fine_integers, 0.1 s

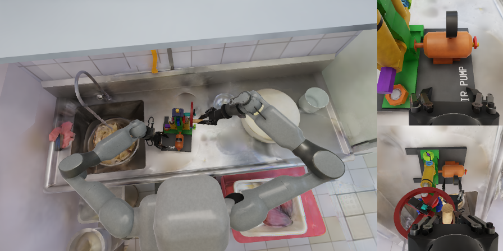R 438 -120 323, 8 69 -71, -99 13 2, 21. L 418 86 29, -8 -50 -86, -99 15 0, 70. Camera 75 -44 1285, 34 -2 -94, -10 -100 -2
43805,-11973,32325,-16308,18732,6831,2127,41797,8578,2927,17598,-20428,4781,6967

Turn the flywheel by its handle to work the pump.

44782,-12055,33225,-16177,18658,6709,0,41605,8762,2432,17648,-20477,4680,6842
